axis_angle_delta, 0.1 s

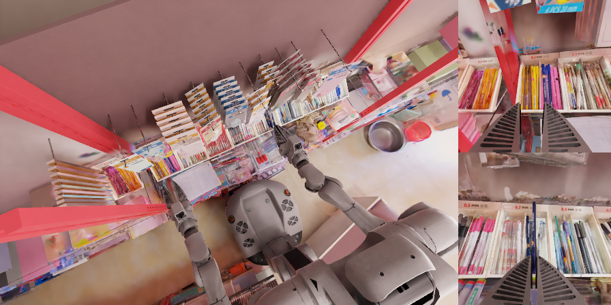R 485 -162 325, 90 -6 -43, -4 -100 6, 7. L 429 426 348, 90 14 -41, 10 -99 -12, 39. Camera 251 209 1310, 21 -10 -97, -41 -91 0

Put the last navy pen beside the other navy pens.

right position: 0.5 -0.3 0.2; rotation: 0.17 -0.38 -0.91 1.6; gripper: 0.0
left rotation: 0.62 -0.75 -0.23 0.1; gripper: 4.0
